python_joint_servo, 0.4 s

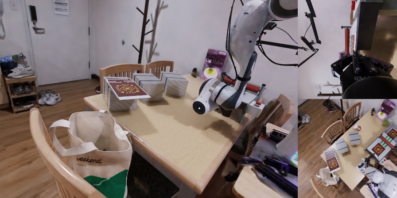R joints 14 37 -3 -135 -75 90 83, 384 -193 122, -4 -100 0, 0 0 -100, 4. Camera 152 821 439, 58 -70 -42, -71 -68 15
arm.servo_j([0.250, 0.654, -0.047, -2.353, -1.315, 1.575, 1.445])
arm.gripper.move(0.004)

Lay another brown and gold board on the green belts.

arm.servo_j([0.251, 0.648, -0.048, -2.356, -1.314, 1.574, 1.442])
arm.gripper.move(0.000)
